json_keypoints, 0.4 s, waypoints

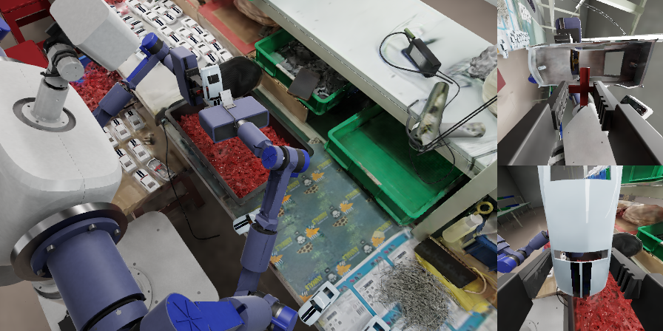R 414 49 337, 12 95 -30, 98 -16 -13, 51. L 404 97 341, -9 -94 33, 11 32 94, 24. Camera 111 -485 1023, 31 40 -86, 80 -61 1
{"right": {"points": [399.8, -65.0, 373.0, 379.4, 54.4, 341.3, 448.9, 42.7, 332.2]}, "left": {"points": [414.5, 209.5, 300.7, 406.3, 103.9, 361.4, 401.4, 89.7, 319.8]}}

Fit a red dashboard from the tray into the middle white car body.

{"right": {"points": [392.2, -57.3, 383.9, 373.2, 61.6, 356.0, 432.5, 54.7, 350.6]}, "left": {"points": [414.4, 209.5, 300.7, 405.7, 102.6, 357.4, 401.7, 91.1, 323.9]}}
